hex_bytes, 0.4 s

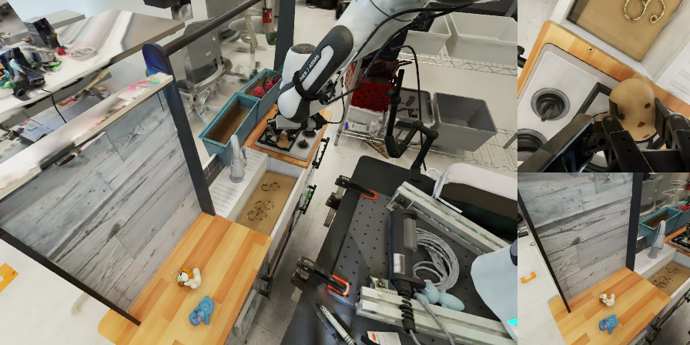R 89 610 722, -8 99 12, -99 -6 -14, 36. Camera 807, 0 74 67, 100 0 0

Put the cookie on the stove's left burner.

5BB7A9879800800800FF7
